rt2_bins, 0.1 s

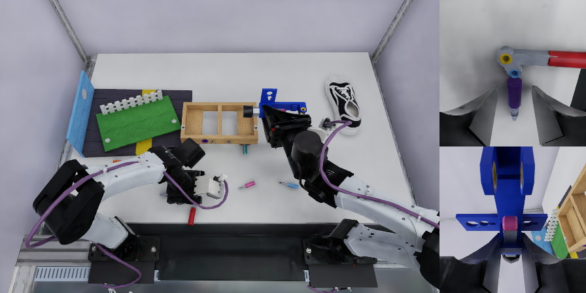R 300 -94 267, 97 21 -10, -11 3 -99, 24. L 162 149 22, -1 -25 -97, -100 8 -1, 44. Camera -181 12 955, 48 2 -88, 1 -100 -2

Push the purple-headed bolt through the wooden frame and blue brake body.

0 128 128 128 128 128 128 220 128 128 128 128 128 128 125
